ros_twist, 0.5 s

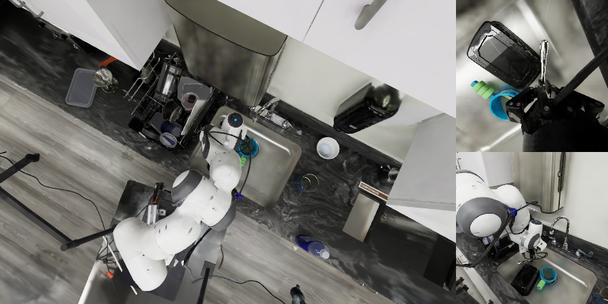R 595 -114 86, 0 15 -99, 74 66 10, 14. Camera 304 -224 1346, 16 5 -99, 31 -95 0

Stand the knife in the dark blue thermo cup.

twist: {linear: {x: 0.002, y: 0.002, z: -0.002}, angular: {x: 0.00, y: -0.01, z: 0.00}}
gripper: {position: 0.000}
